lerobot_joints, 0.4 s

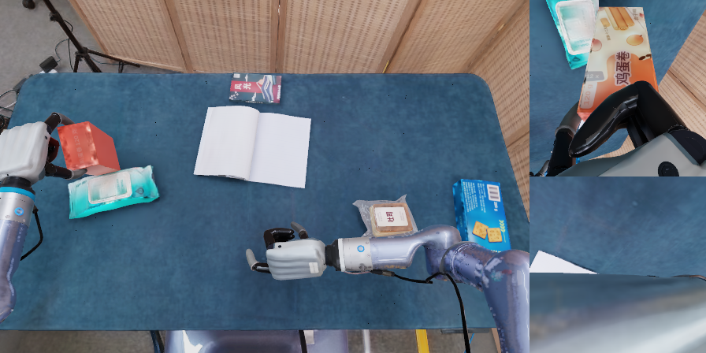R joints 68 -81 -16 -65 -124 75 -38, 366 -38 132, 42 27 -87, -53 85 1, 97, tips -34 68 137, -44 152 145, -40 75 88, -58 70 83, -71 71 70. L joints -26 -62 -39 -104 33 53 34, 516 355 237, 44 -41 -80, 90 24 37, 81, tips 5 79 134, 18 150 147, 25 77 92, 37 78 76, 51 81 63. Camera 222 -16 833, 38 0 -93, 1 -100 1
{"right_j1.pos": 68.3, "right_j2.pos": -80.8, "right_j3.pos": -15.7, "right_j4.pos": -64.9, "right_j5.pos": -123.9, "right_j6.pos": 75.4, "right_j7.pos": -38.5, "right_grip.pos": 94, "right_thumb_x.pos": -33.9, "right_thumb_y.pos": 68.3, "right_thumb_z.pos": 137.0, "right_index_x.pos": -44.1, "right_index_y.pos": 151.6, "right_index_z.pos": 144.8, "right_middle_x.pos": -40.1, "right_middle_y.pos": 74.9, "right_middle_z.pos": 88.5, "right_ring_x.pos": -57.8, "right_ring_y.pos": 70.2, "right_ring_z.pos": 83.3, "right_little_x.pos": -71.1, "right_little_y.pos": 71.0, "right_little_z.pos": 70.1, "left_j1.pos": -25.5, "left_j2.pos": -62.5, "left_j3.pos": -39.0, "left_j4.pos": -103.6, "left_j5.pos": 32.9, "left_j6.pos": 53.3, "left_j7.pos": 34.5, "left_grip.pos": 77, "left_thumb_x.pos": 5.1, "left_thumb_y.pos": 79.1, "left_thumb_z.pos": 133.7, "left_index_x.pos": 17.9, "left_index_y.pos": 150.1, "left_index_z.pos": 146.7, "left_middle_x.pos": 24.7, "left_middle_y.pos": 77.0, "left_middle_z.pos": 92.1, "left_ring_x.pos": 37.3, "left_ring_y.pos": 78.1, "left_ring_z.pos": 76.3, "left_little_x.pos": 51.0, "left_little_y.pos": 81.2, "left_little_z.pos": 62.5}

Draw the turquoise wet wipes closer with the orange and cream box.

{"right_j1.pos": 68.3, "right_j2.pos": -80.8, "right_j3.pos": -15.7, "right_j4.pos": -64.9, "right_j5.pos": -123.9, "right_j6.pos": 75.4, "right_j7.pos": -38.5, "right_grip.pos": 100, "right_thumb_x.pos": -33.8, "right_thumb_y.pos": 68.9, "right_thumb_z.pos": 136.7, "right_index_x.pos": -44.2, "right_index_y.pos": 151.3, "right_index_z.pos": 144.9, "right_middle_x.pos": -40.1, "right_middle_y.pos": 74.9, "right_middle_z.pos": 88.4, "right_ring_x.pos": -57.8, "right_ring_y.pos": 70.2, "right_ring_z.pos": 83.3, "right_little_x.pos": -71.1, "right_little_y.pos": 71.0, "right_little_z.pos": 70.1, "left_j1.pos": -19.7, "left_j2.pos": -61.1, "left_j3.pos": -37.0, "left_j4.pos": -115.7, "left_j5.pos": 35.8, "left_j6.pos": 61.6, "left_j7.pos": 36.8, "left_grip.pos": 34, "left_thumb_x.pos": 5.2, "left_thumb_y.pos": 78.9, "left_thumb_z.pos": 133.9, "left_index_x.pos": 17.9, "left_index_y.pos": 149.9, "left_index_z.pos": 146.7, "left_middle_x.pos": 24.7, "left_middle_y.pos": 77.0, "left_middle_z.pos": 92.1, "left_ring_x.pos": 37.3, "left_ring_y.pos": 78.1, "left_ring_z.pos": 76.3, "left_little_x.pos": 51.0, "left_little_y.pos": 81.2, "left_little_z.pos": 62.5}
